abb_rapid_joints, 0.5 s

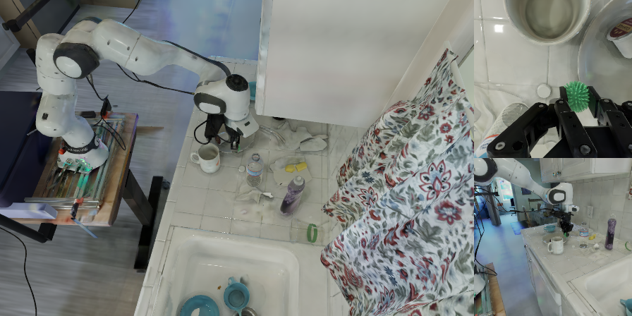R joints 8 24 -14 -99 7 122 -6, 649 -53 299, -2 -1 -100, 3 100 -1, 29. Camera 683 -743 1308, -2 53 -84, 100 4 0
MoveAbsJ [7.6,23.6,-13.9,-99.5,6.5,121.8,-6.0], vmax, fine, tool0;
g_MoveTo 29.2;

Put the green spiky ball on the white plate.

MoveAbsJ [13.3,28.0,-9.3,-97.5,5.5,125.3,-4.6], vmax, fine, tool0;
g_MoveTo 0.1;
